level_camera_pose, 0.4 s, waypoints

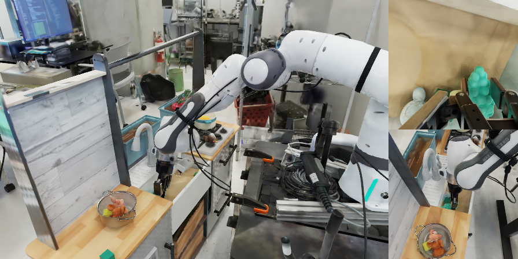R -138 776 869, -15 93 -33, -24 -35 -90, 33. Camera 715, 0 47 89, 100 0 0
R465694467485593467476465410033

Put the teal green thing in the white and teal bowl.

R470674469485595472472469409000
